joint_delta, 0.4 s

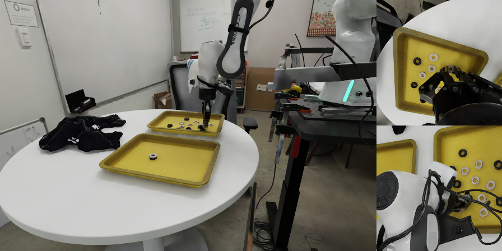R joints 5 44 -1 -126 4 172 -12, 517 39 31, 2 1 -100, -24 97 0, 23. Camera 403 872 342, 21 -91 -36, -97 -22 -1

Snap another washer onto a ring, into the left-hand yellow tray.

R534475488510502452531477
